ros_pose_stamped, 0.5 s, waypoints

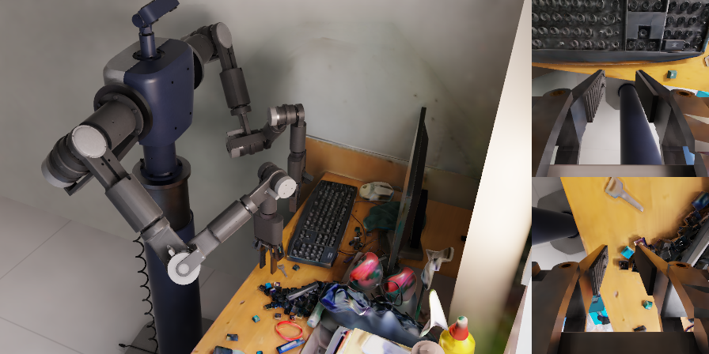R 418 -155 67, 0 0 -100, 96 -29 0, 32. L 414 111 106, -1 -1 -100, 4 -100 1, 36. Camera 869 -1413 1300, -28 78 -56, 94 34 0
right_pose: {position: {x: 0.4183, y: -0.1548, z: 0.0668}, orientation: {x: 0.804, y: 0.594, z: 0.001, w: 0.000}}
right_gripper: {position: 0.0322}
left_pose: {position: {x: 0.4142, y: 0.1115, z: 0.1063}, orientation: {x: 1.000, y: 0.020, z: -0.005, w: 0.006}}
left_gripper: {position: 0.0357}

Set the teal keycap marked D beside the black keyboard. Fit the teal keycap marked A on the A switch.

right_pose: {position: {x: 0.4353, y: -0.2932, z: 0.0599}, orientation: {x: 0.886, y: 0.464, z: -0.001, w: 0.003}}
right_gripper: {position: 0.0362}
left_pose: {position: {x: 0.3977, y: 0.0003, z: 0.0783}, orientation: {x: 1.000, y: 0.011, z: -0.003, w: -0.002}}
left_gripper: {position: 0.0353}
